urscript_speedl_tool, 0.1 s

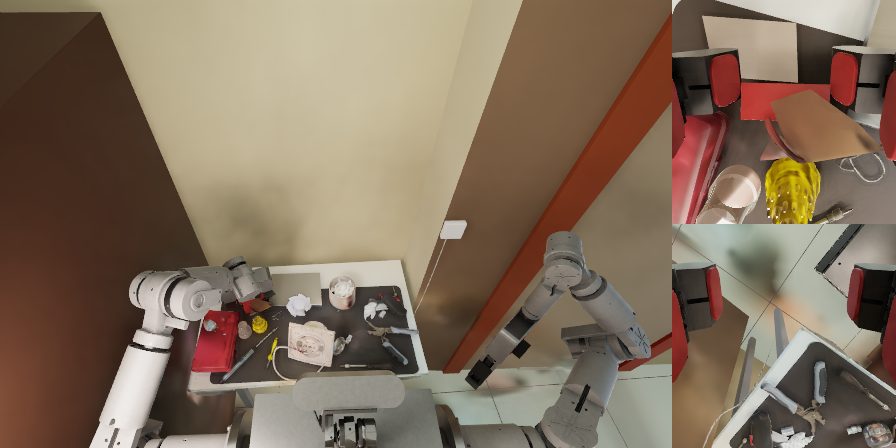R 451 1053 382, -5 100 -6, -77 -8 -64, 106. L -305 1223 697, -9 95 31, 96 0 29, 54. Camera 1259, 1 75 66, 100 -1 0

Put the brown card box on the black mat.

speedl(in_tool([0.000, 0.000, 0.000, 0.00, 0.00, 0.00]), a=5) # right
rq_move(0) # right
speedl(in_tool([0.006, 0.003, 0.002, 0.00, 0.00, 0.00]), a=5) # left
rq_move(129) # left
